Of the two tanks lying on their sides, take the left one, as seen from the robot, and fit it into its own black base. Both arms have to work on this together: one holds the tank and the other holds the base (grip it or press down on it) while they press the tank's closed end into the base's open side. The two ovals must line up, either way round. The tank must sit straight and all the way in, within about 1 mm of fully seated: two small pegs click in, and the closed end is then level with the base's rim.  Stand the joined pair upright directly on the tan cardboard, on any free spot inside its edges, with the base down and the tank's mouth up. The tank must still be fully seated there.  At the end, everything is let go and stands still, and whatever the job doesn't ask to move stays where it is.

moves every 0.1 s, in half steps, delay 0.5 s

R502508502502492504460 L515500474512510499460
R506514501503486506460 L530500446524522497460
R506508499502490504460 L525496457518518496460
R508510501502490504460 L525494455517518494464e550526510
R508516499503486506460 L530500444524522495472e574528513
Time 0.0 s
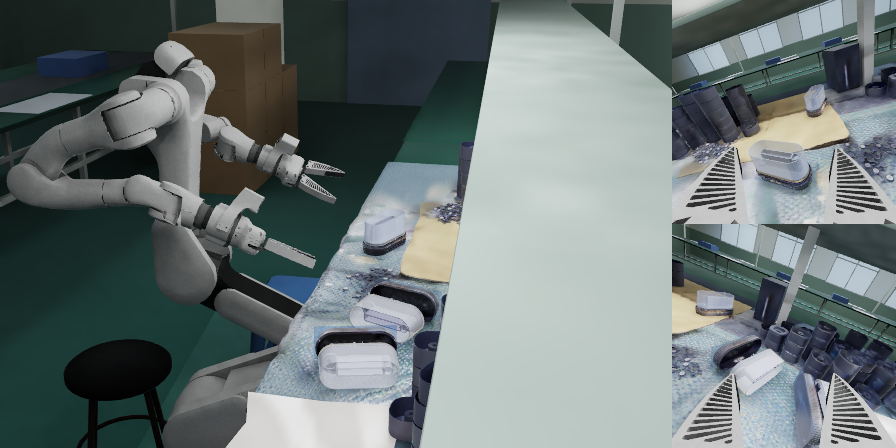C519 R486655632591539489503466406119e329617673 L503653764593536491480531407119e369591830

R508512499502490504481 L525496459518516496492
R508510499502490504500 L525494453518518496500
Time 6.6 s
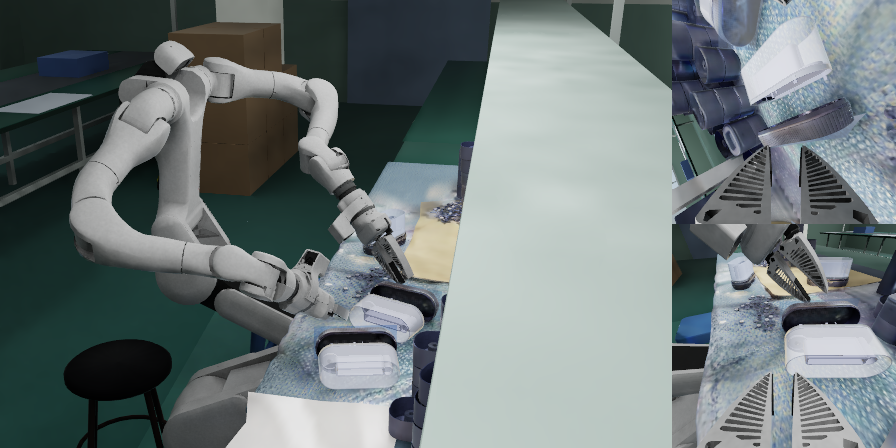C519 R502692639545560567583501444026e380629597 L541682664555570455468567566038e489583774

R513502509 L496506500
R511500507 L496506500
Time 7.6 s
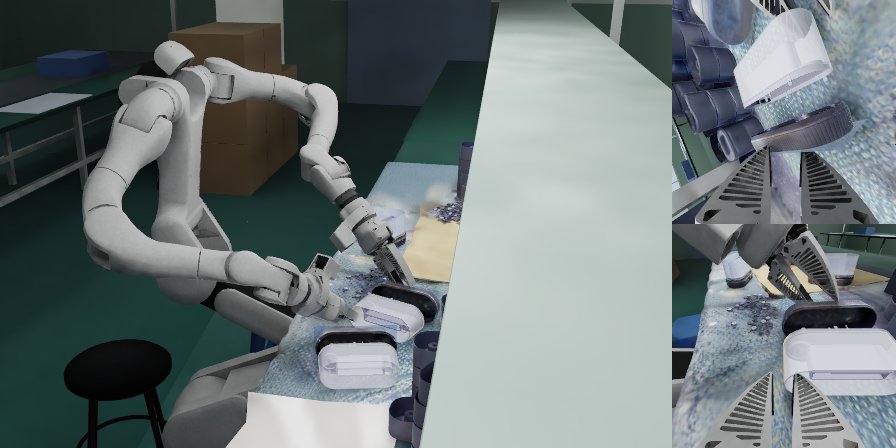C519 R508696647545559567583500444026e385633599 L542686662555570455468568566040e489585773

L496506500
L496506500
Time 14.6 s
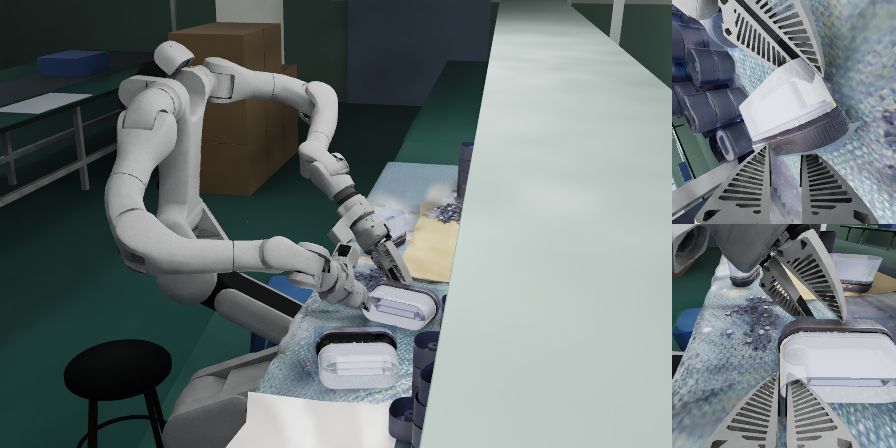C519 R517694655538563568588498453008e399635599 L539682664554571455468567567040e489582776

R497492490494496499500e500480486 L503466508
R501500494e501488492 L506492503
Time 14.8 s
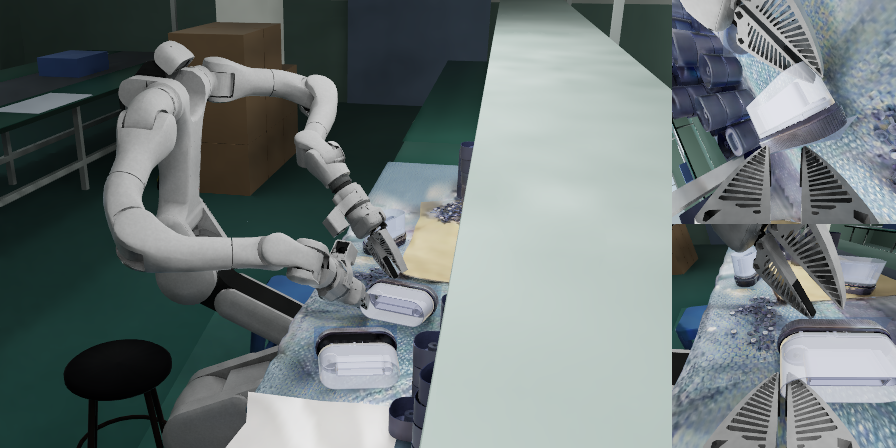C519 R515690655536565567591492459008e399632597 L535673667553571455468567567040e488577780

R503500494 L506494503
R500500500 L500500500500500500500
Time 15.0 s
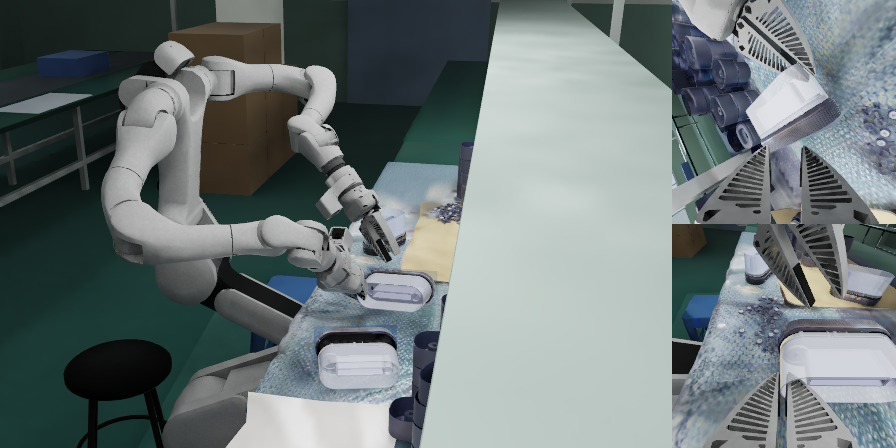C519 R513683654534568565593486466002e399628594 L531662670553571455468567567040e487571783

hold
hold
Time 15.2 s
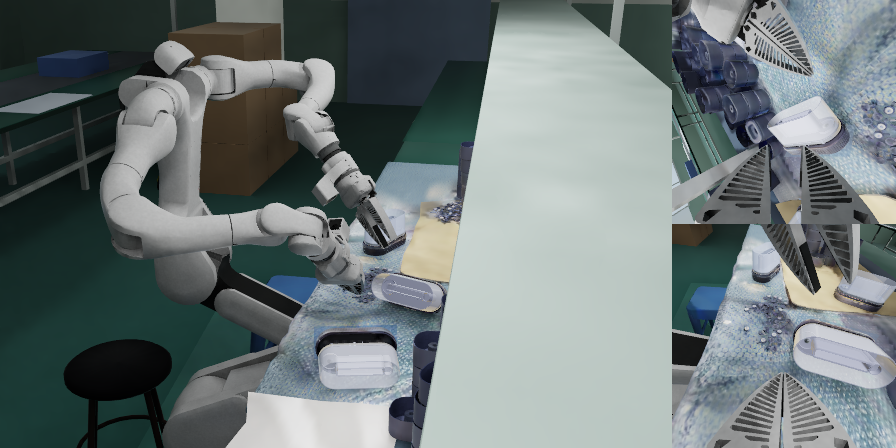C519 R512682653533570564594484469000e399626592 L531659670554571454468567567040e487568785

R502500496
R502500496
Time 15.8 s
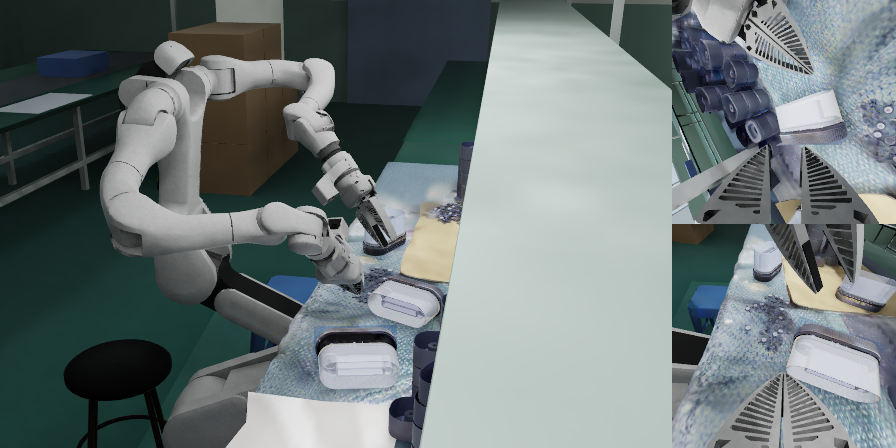C519 R512682653533570563594484469000e399625592 L531659671554571454468567567040e487568785

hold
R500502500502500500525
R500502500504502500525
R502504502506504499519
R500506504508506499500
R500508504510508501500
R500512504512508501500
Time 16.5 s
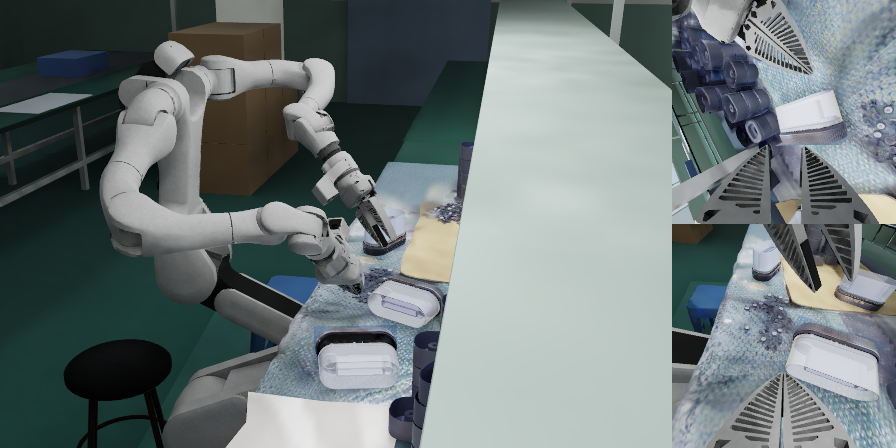C519 R512683653533570563594484468006e399625592 L531659671554571454468567567040e487568785

R502514504514510500500
R502514504516512500500e475514511
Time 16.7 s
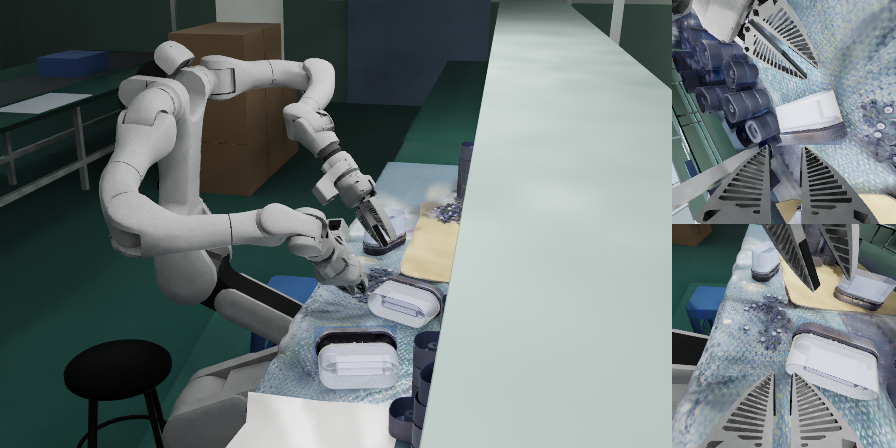C519 R513683653534569564593485467023e398626592 L531659671554571454468567567040e487568785

R500518504518516500500e468516516
R500520502520518500500
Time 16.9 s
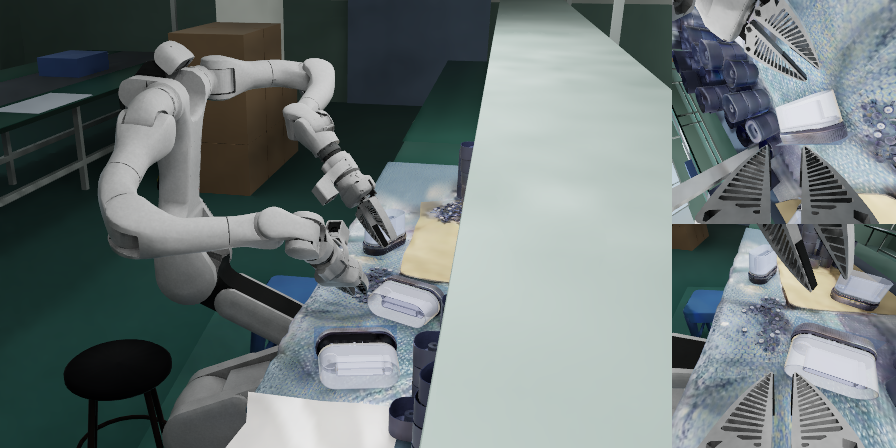C519 R513683653536567565592486464023e397627593 L531659671554571454468567567040e487568785

R497524506522518499500
R499524508524520499500
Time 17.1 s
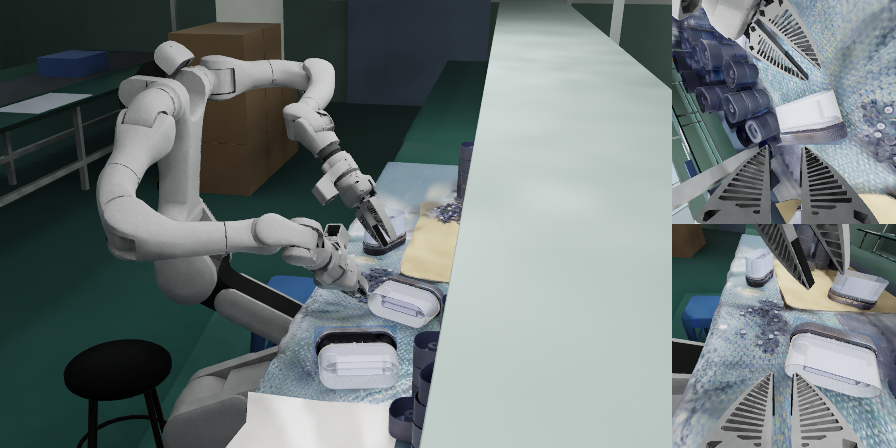C519 R513684653538564567591487460023e395628594 L531659671554571454468567567040e487568785

R506528513522518499500
R510534519518514502500
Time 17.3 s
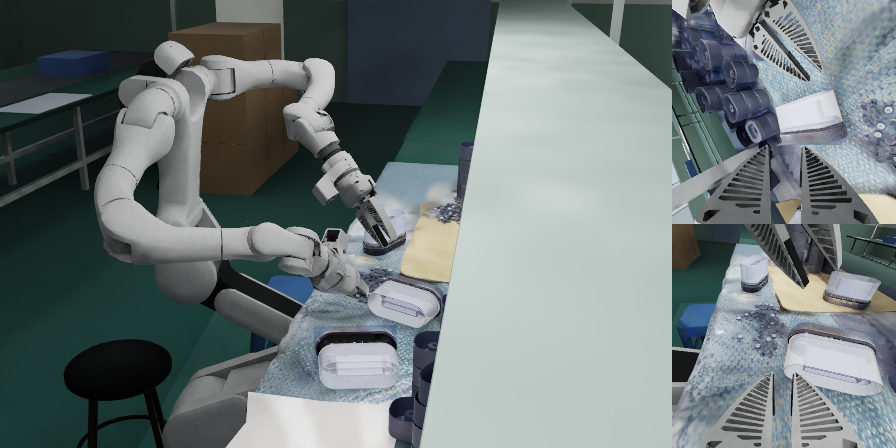C519 R514685654542560568589490455023e392630596 L531659671554571454468567567040e487568785

R518530530510506501500
R524516533
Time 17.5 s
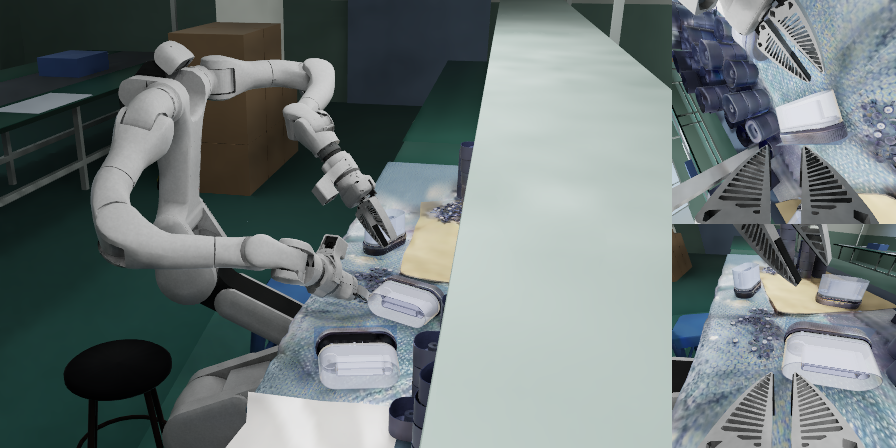C519 R514687654546555570586493449023e389632598 L531659671554571454468567567040e487568785

R525508527
R514506514
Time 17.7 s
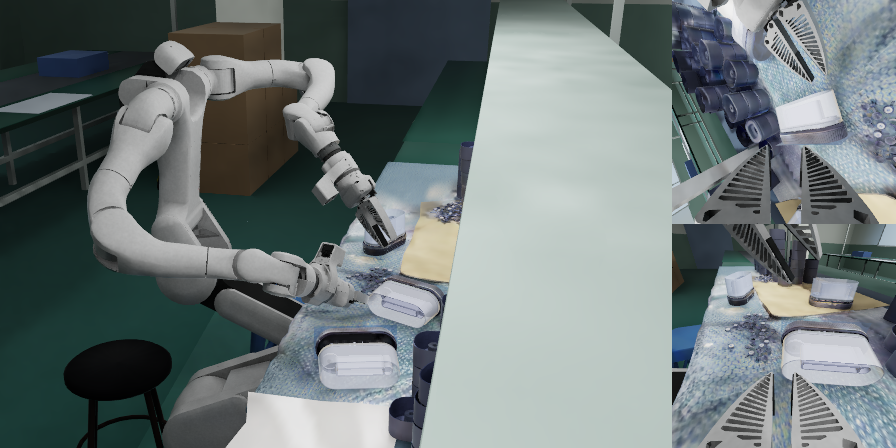C519 R515690655551549570582496443023e387636601 L531659671554571454468567567040e487568785

R512506513
R510508515
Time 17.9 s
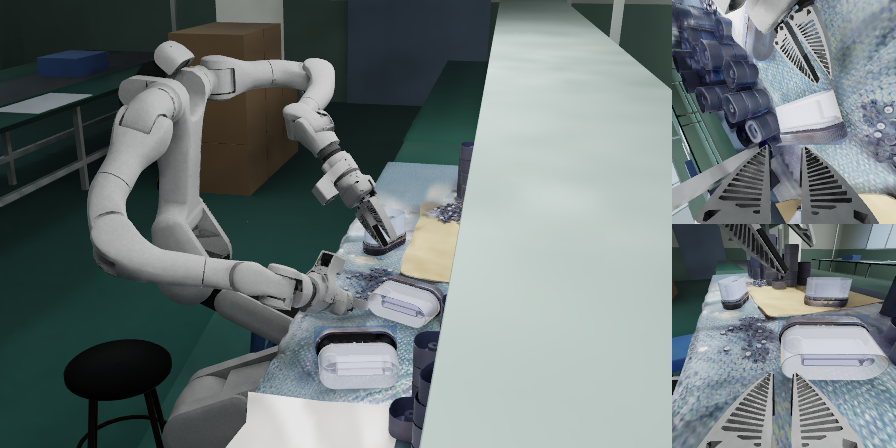C519 R515693657552547571581500441023e386638603 L531659671554571454468567567040e487568785

R510508515
R507506511
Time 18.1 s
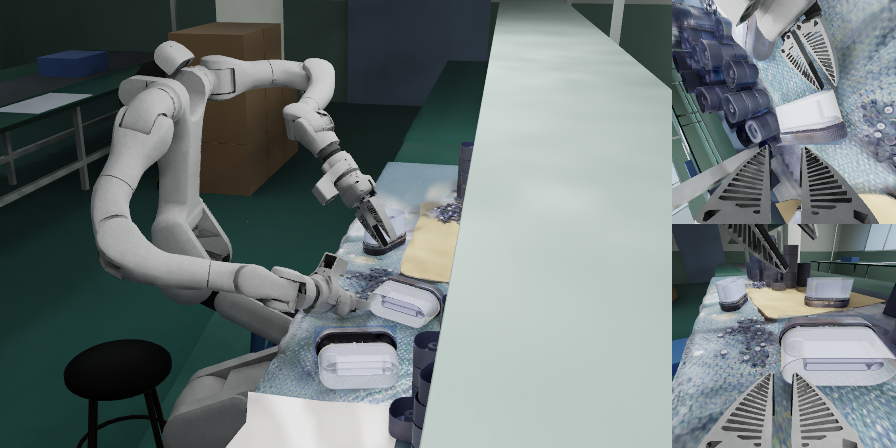C519 R518694660553546571580499441023e388640605 L531659671554571454468567567040e487568785

R507508509
R507508509
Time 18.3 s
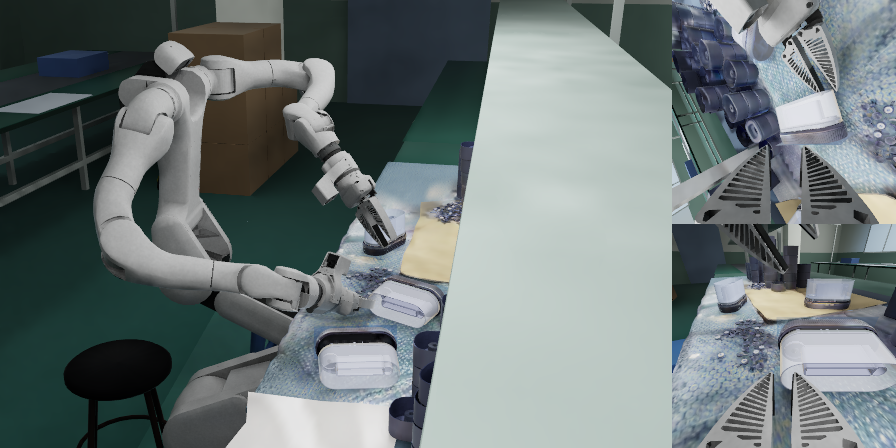C519 R519694661553546571580499440023e389640606 L531659671554571454468567567040e487568785

R507508509
R505506509
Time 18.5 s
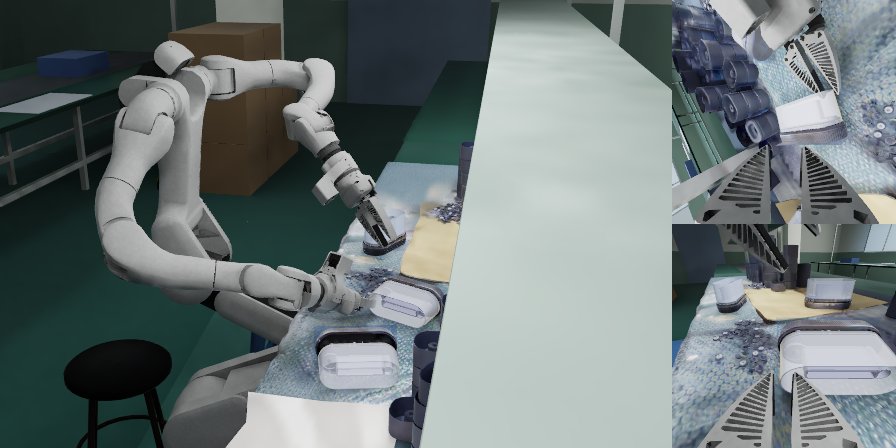C519 R520694663553546571580499441023e390641607 L531659671554571454468567567040e487568785

R503506508
R500506504
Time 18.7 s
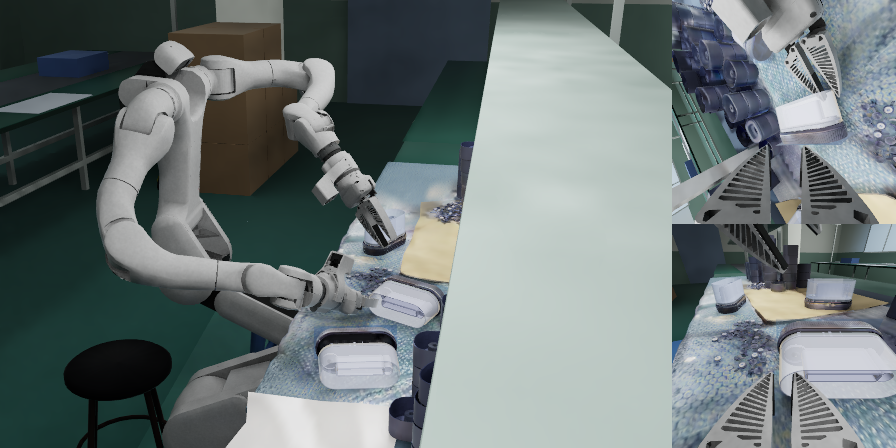C519 R521695664553546571580499441023e391641607 L531659671554571454468567567040e487568785

R498506504
R498506502
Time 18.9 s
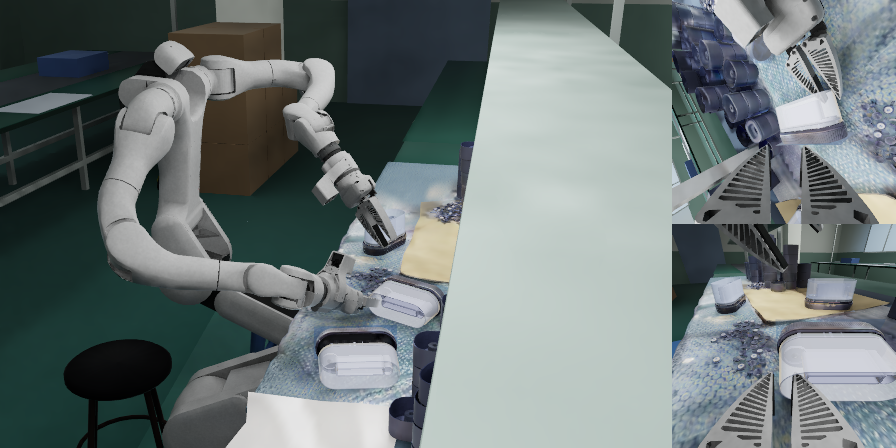C519 R522695665553546571580499441023e392642607 L531659671554571454468567567040e487568785

R498506502
R498506502
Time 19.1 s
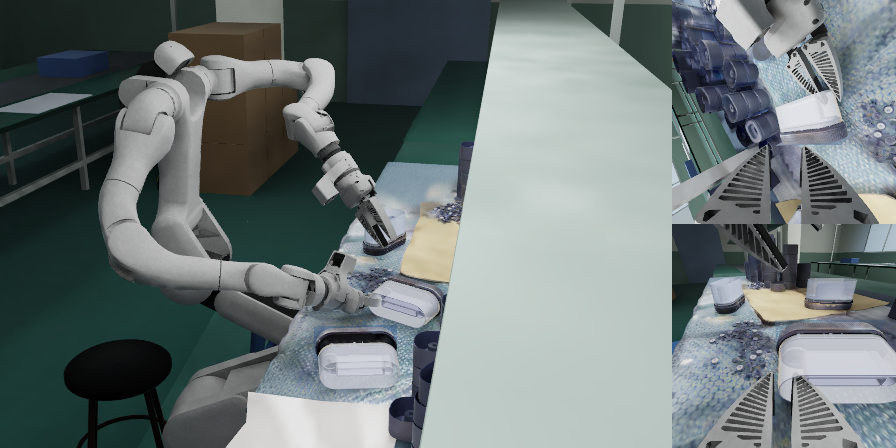C519 R522695665553546571580499440023e392642608 L531659671554571454468567567040e487568785

R498504502
hold
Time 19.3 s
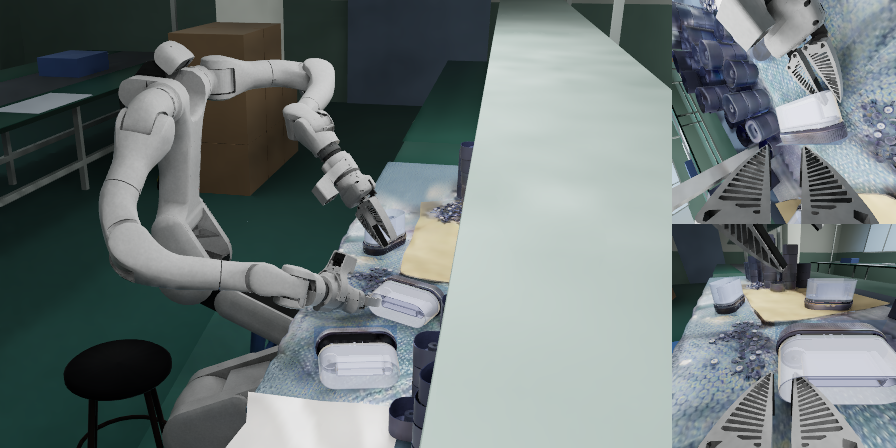C519 R522695665553546571580499440023e392642608 L531659671554571454468567567040e487568785

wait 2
R500500500500500500476
R500500500500500500476
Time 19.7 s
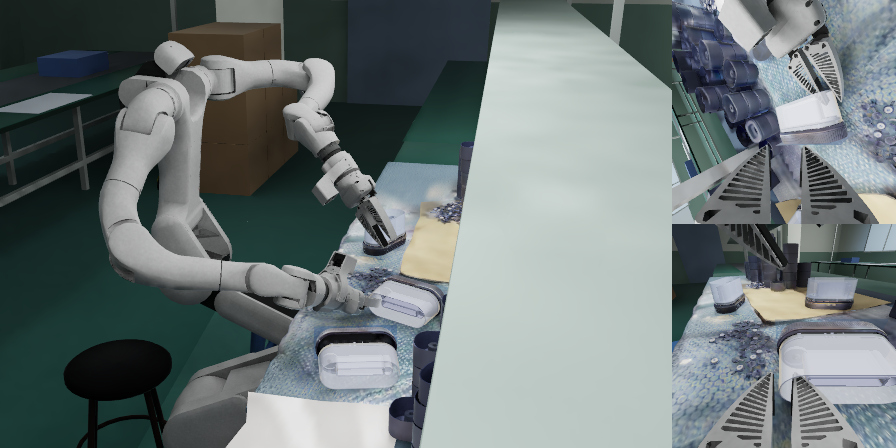C519 R522695665553546571580499440023e392642608 L531659671554571454468567567040e487568785

R500500500500500500492
R500500500500500500493
R500500500500500500493
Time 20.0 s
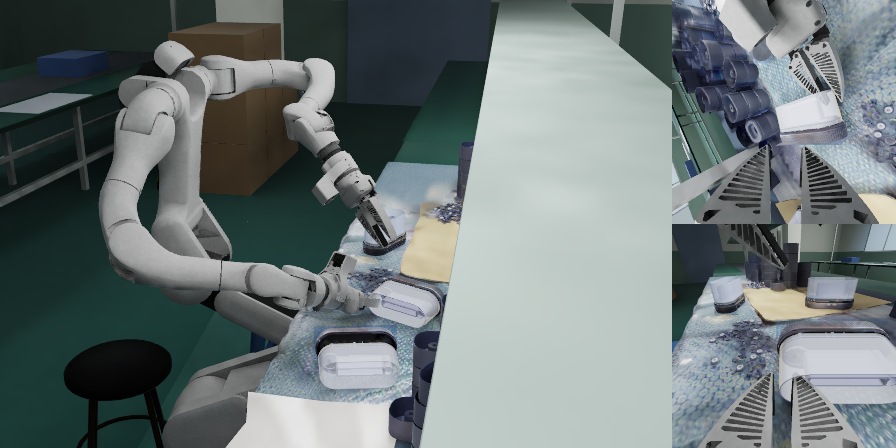C519 R522696665553546571580499440023e392642608 L531659671554571454468567567040e487568785

R500500500500500500493
R491476495489492495493 L495478523
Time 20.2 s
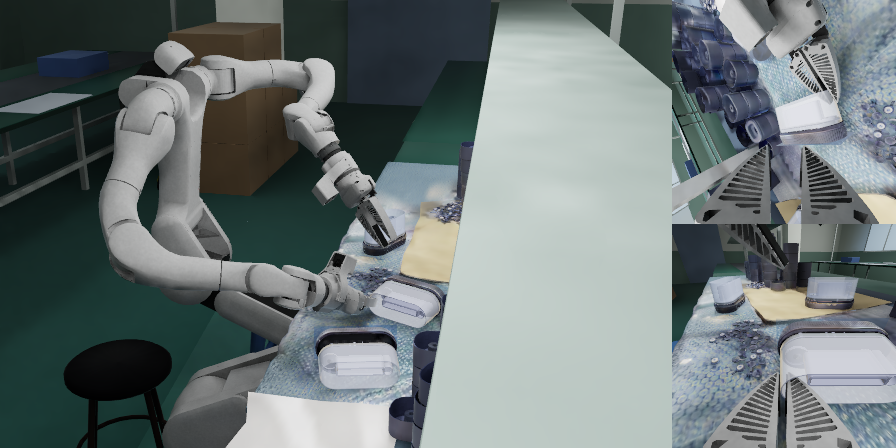C519 R522696665553546571580499440007e392642608 L531659671554571454468567567040e487568785

R480450488479484492493 L491456547
R478434482475478489493 L491442561
R474438483475478489493 L491440561
R484462488485488494493 L494464537
R493488495494496499493 L500488514
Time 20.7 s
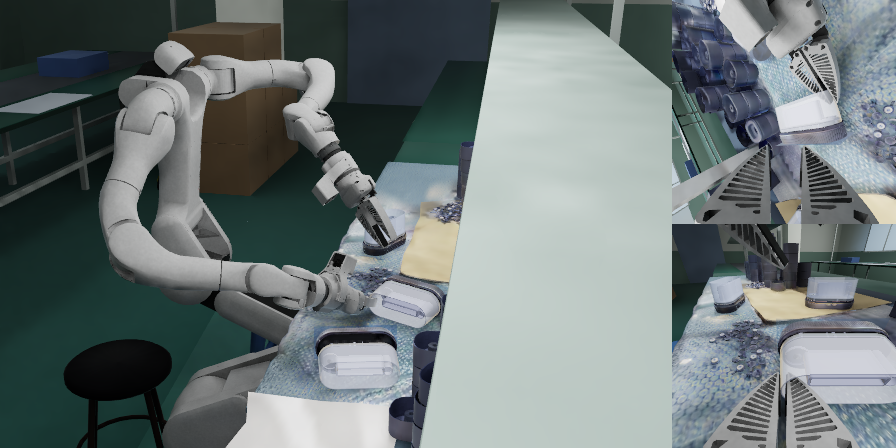C519 R521695666552547571581497442007e392641606 L530657672554571454468568567040e486567787

L498502502
L496502502
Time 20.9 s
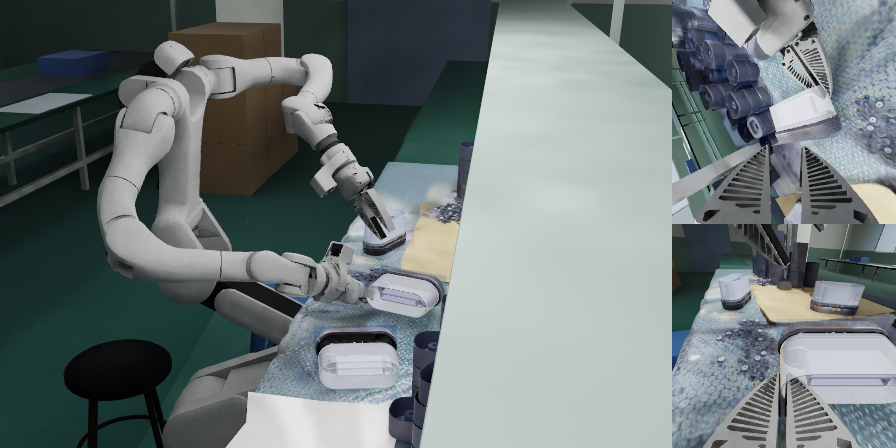C519 R519688664549552570585490449007e392637602 L529652677554571454468567567040e483564793

L496502502
L496502500
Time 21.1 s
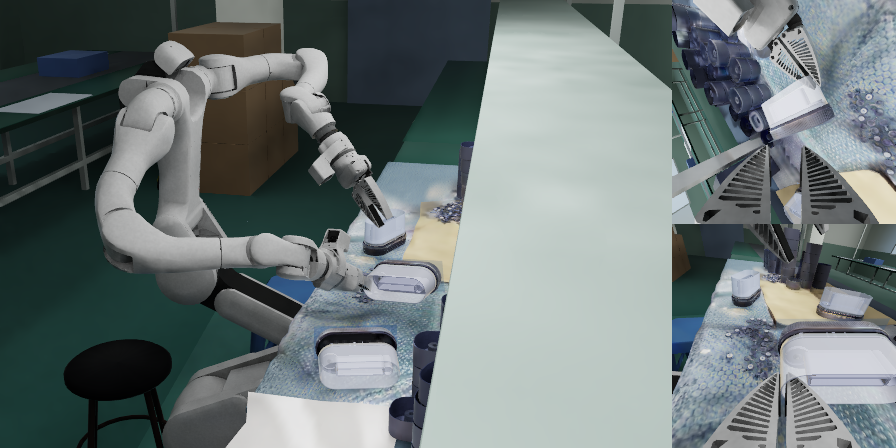C519 R518683663547554570587484454007e392634599 L529647682554570454468568566040e481561797

hold
hold
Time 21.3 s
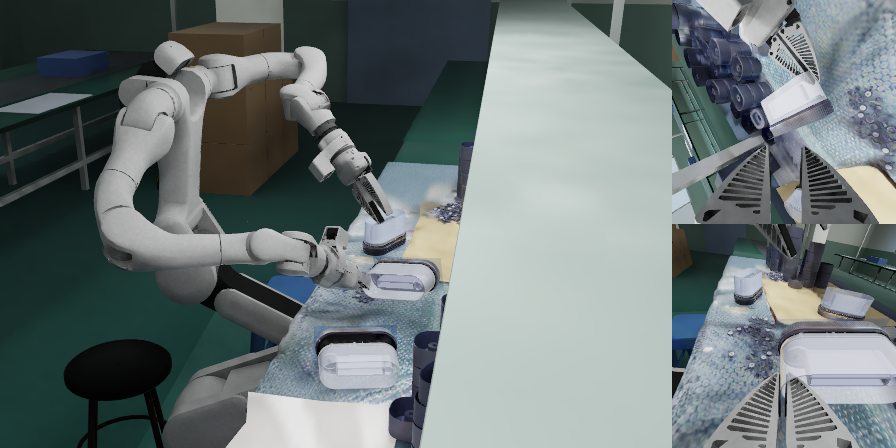C519 R518684663547555569587484454007e392633598 L529647682555570454468568566040e480561798

hold
hold
hold
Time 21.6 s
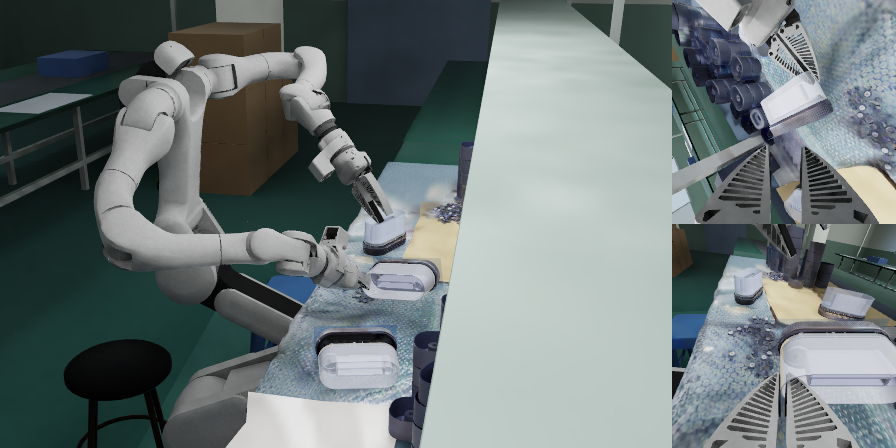C519 R517684663546555569587484454007e392633598 L529647682554570454468568566040e480561798

hold
R509496511489490495493 L507496529500494500500
R516492520479482490493 L515492559500488502500
R518486520483484492493 L517492556500488500500
R525482521483484492493 L519490558498488500500
R525486527479482490493 L520488566498486500500
R525480521483486490493 L518488554498488500500
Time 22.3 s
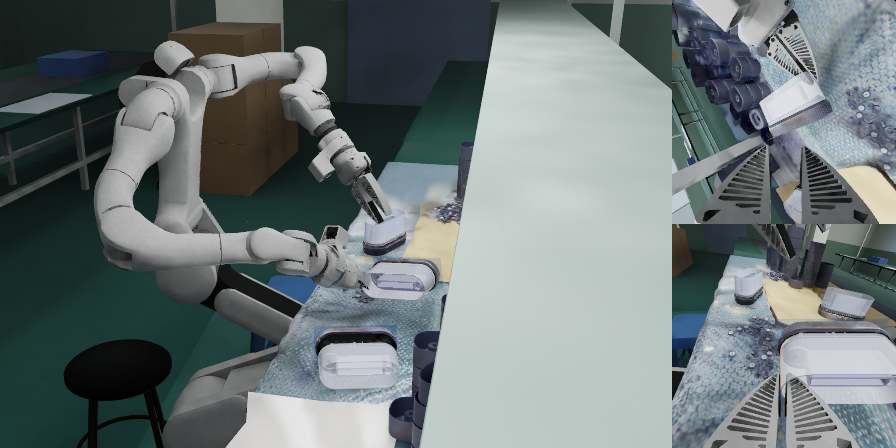C519 R518684663545557569588482457007e394633598 L528647683554571455468567566040e479561800

R527478523483484490493 L517490556500488500500
R526486529479480490493 L520488566500486502500
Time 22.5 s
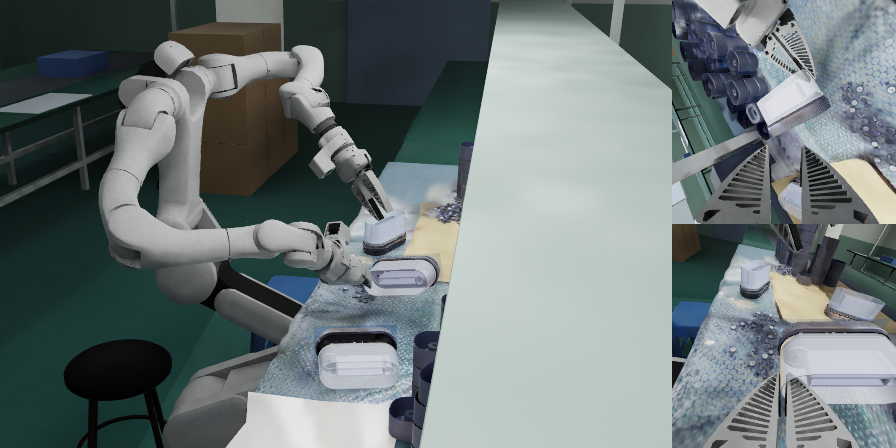C519 R519682665543560567590476464007e398632597 L530647689556571457464567565040e477560803

R527480525483484490493 L516490554500490502500
R531476527482484488493 L516488554498488500500e464510536
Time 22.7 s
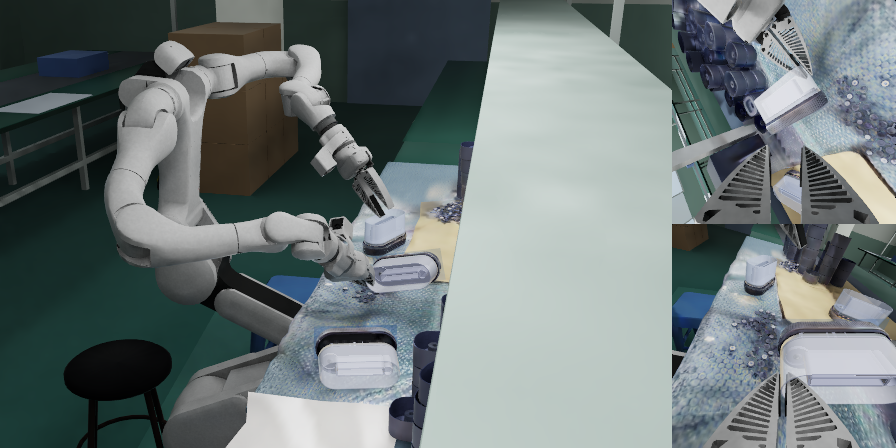C519 R521682668540564565592472471007e402632597 L531646695557571459461567563040e474560807

R530482533478482488493 L518488566498486500500e458512539
R528478531485486492493 L515496557500488502500
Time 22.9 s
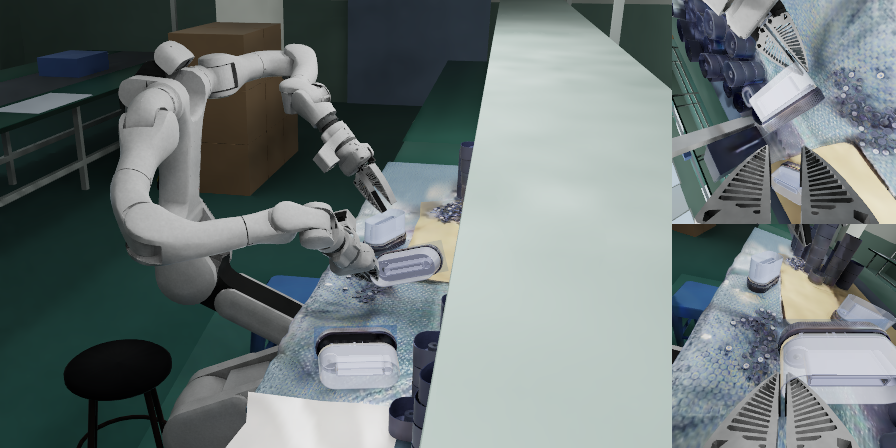C519 R523681670539567563592468478007e407631597 L533645700558571461459567562040e471560811

R530474531485484490493 L517494556500488502500
R530482533479480490493 L520486564498486500500
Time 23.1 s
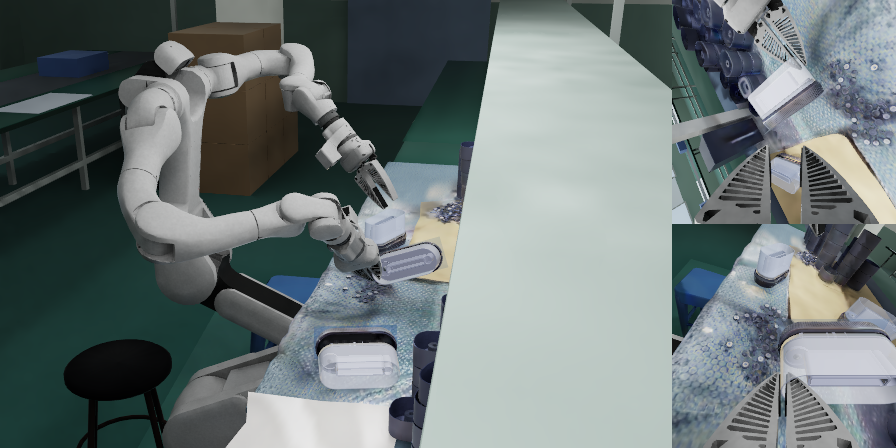C519 R526680672537570561592463486007e412631598 L534644706559572464456567560040e468560814

R528482529483484492493e555478506 L516488554498488500500
R532476532485484490493e557472505 L517488556500488500500
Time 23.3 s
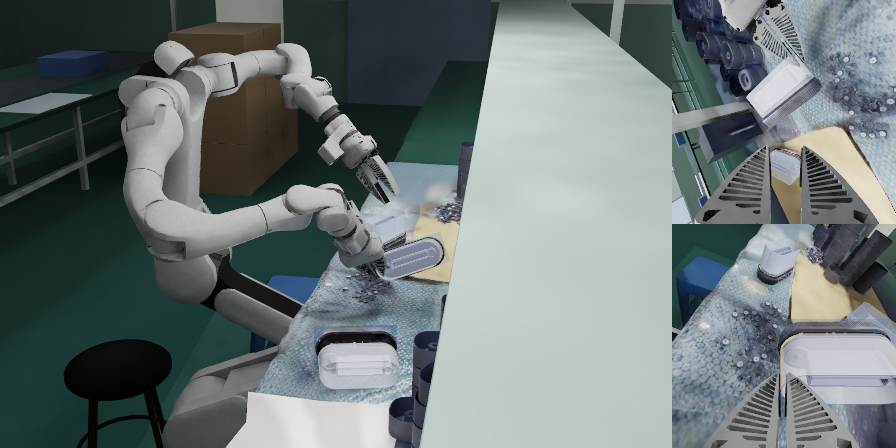C519 R527679675536574557591460495007e417630599 L536643712561572466453567558040e464560818

R538476528478482488493 L520486564500486502500
R531476525483486490493 L516488554500488500500
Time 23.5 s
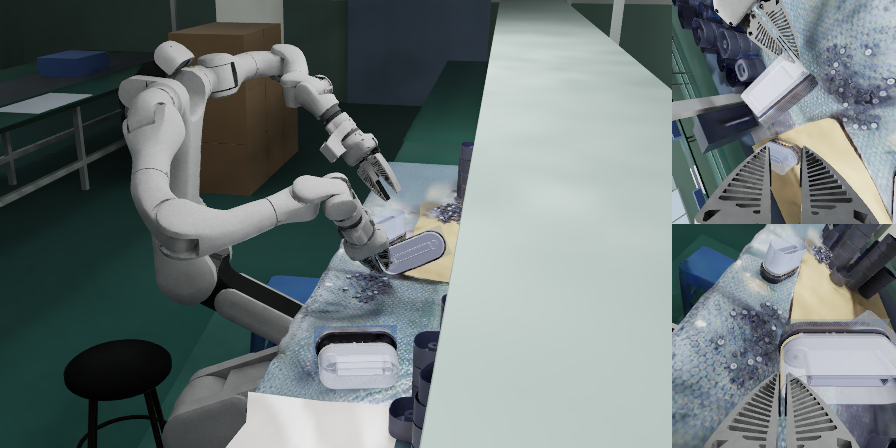C519 R530678677535576555590457502007e422630600 L537643717561572468451566556040e461561821

R530476533485484490493 L519488556498486500500
R529488537479480490493e560464517 L522486566498484500500
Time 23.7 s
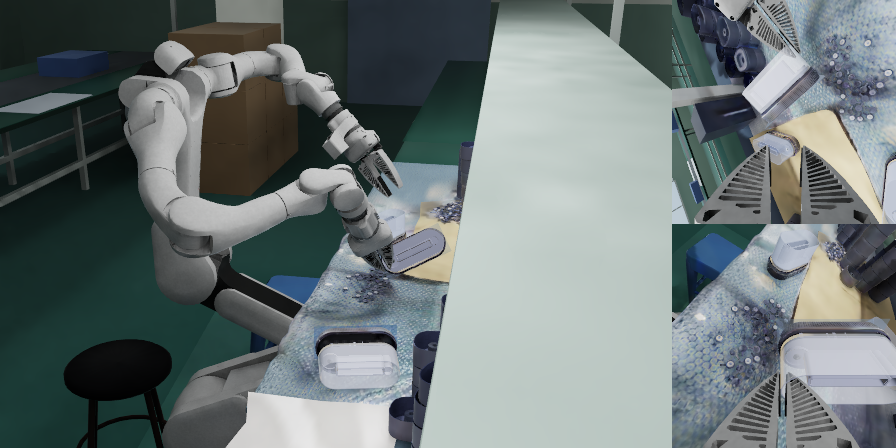C519 R532677681533579552589456511007e427628601 L539641723562572471448567553040e457561823

R524486533483482490493e553460508 L519488556500486500500
R539470526482484486493 L519488556500486502500
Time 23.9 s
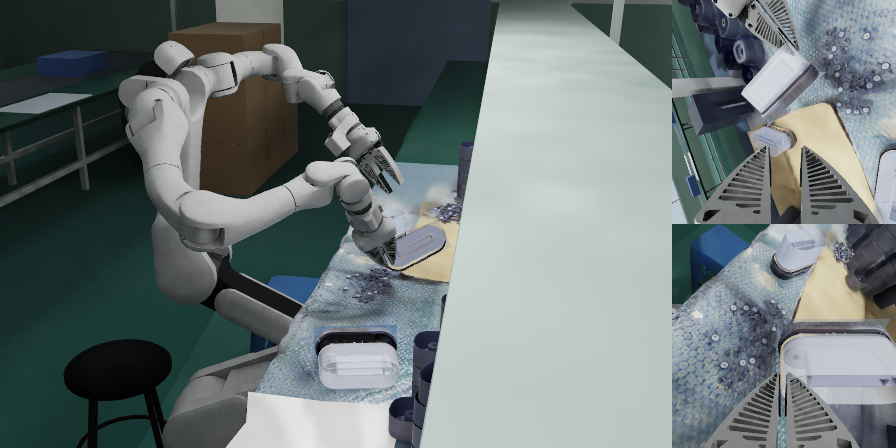C519 R535676683533582548587454519007e432626603 L540641729563573473445566552040e454561825

R538478530478480486493 L522484566498482502500
R524486533483482492493 L521486556498486500500
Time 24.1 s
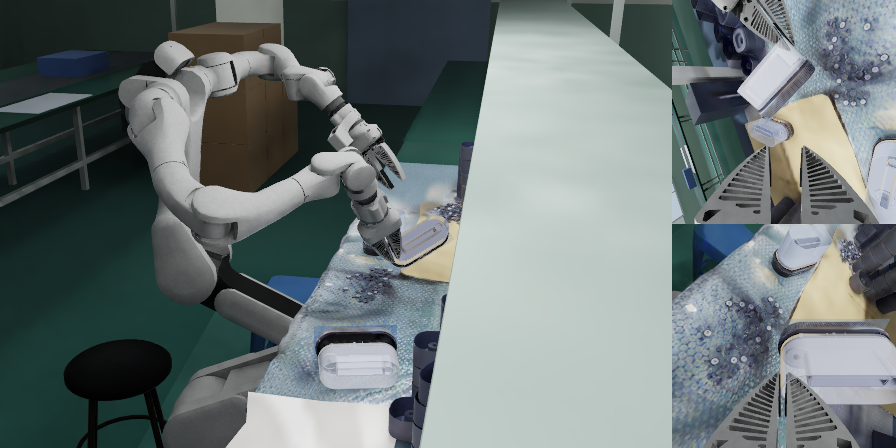C519 R537674685533583545584453526007e438624605 L541640733564573476443566549040e451561827

R524486535483482492493e550454518 L519486556500484500500
R528490535479480490493e555444522 L522484566500480502500
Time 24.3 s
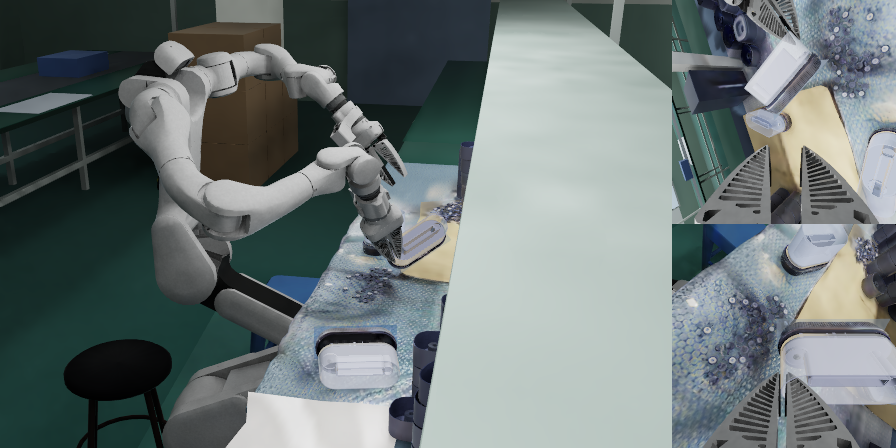C519 R539674689532585541581453535007e443621606 L543639739564573478440566546040e448561828

R533476526483484490493 L521484556500484500500
R534478528482484488493 L521484556498482500500
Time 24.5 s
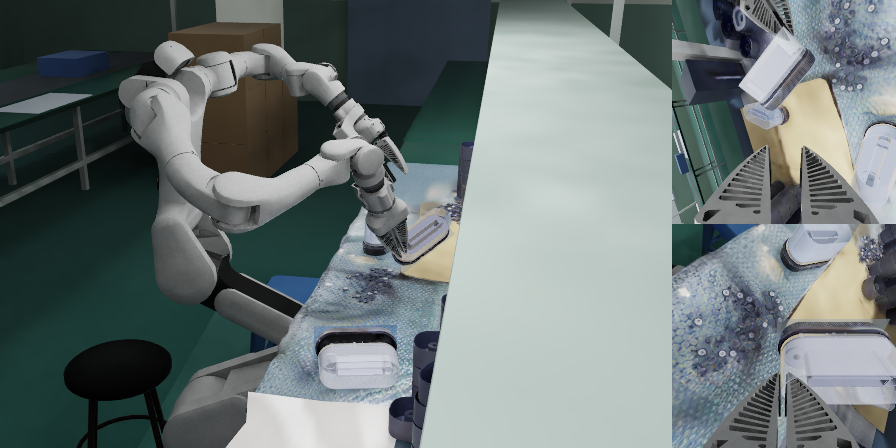C519 R542672690534587536577452543007e447619608 L545637745565574482437565543040e446561829

R526494533477478489493 L526476567498478500500
R518494532483482492493e539450524 L525476555498482498500
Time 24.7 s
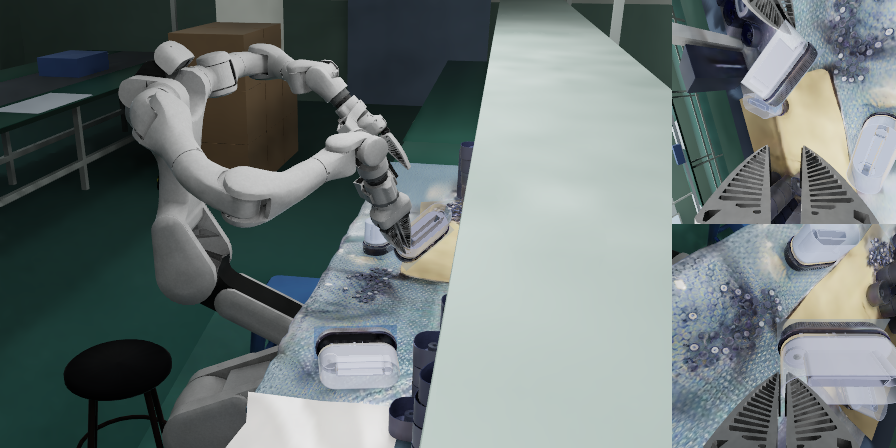C519 R543673693533589533574454550007e452615611 L546637750565574484435565540040e444561830

R522492532481482492493e541440525 L513484527498492498500
R539482528474480487493 L507488509
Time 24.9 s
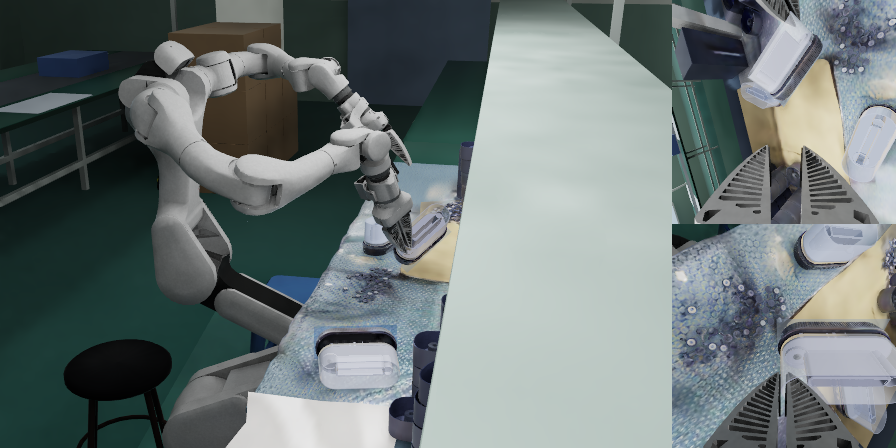C519 R547670696534589529569455557007e456612613 L548636755565575489432564536040e443560830

R541484539472474485493 L511486505
R529498541472472487493 L508488501
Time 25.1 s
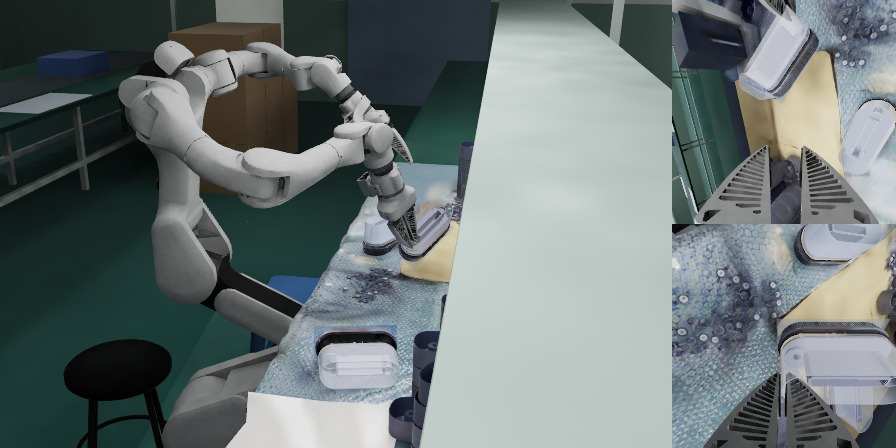C519 R549670698536590524563457565007e460609616 L550635761565576493429564531040e443559830

R527504537470472487493e533450555 L506492501
R524506535470472487493e531444557 L504496502
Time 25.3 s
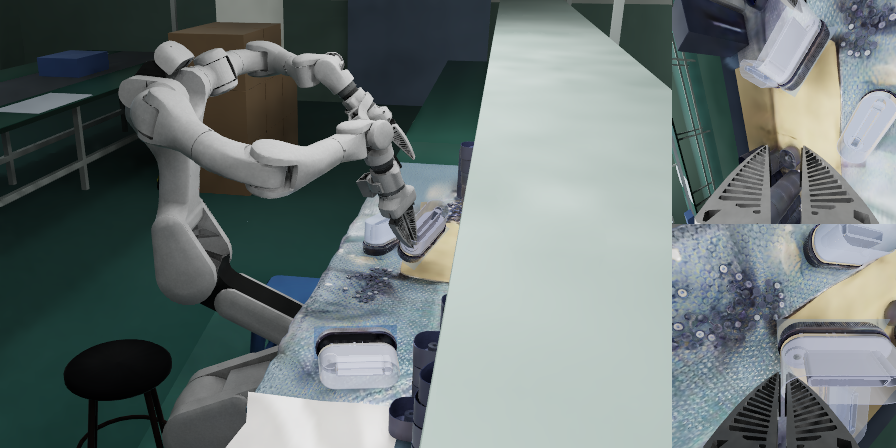C519 R550672701536591521559461570007e464604620 L550635764564576495428563529040e442558830

R530496535472474485493
R528502533472474485493
